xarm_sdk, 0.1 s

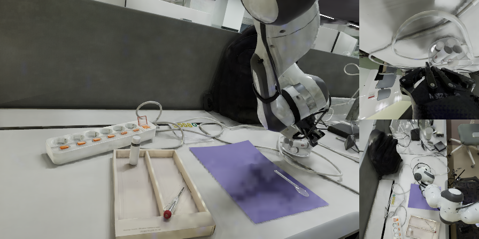R 478 -473 70, -16 -68 -71, 98 -22 0, 7. Camera 78 330 350, 80 -48 -36, -45 -88 18
arm.set_servo_cartesian([477.9, -473.4, 70.1, -179.6, 44.6, 77.5])
arm.set_gripper_position(65)

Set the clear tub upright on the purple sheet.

arm.set_servo_cartesian([478.0, -476.5, 105.1, -179.5, 35.6, 79.8])
arm.set_gripper_position(0)
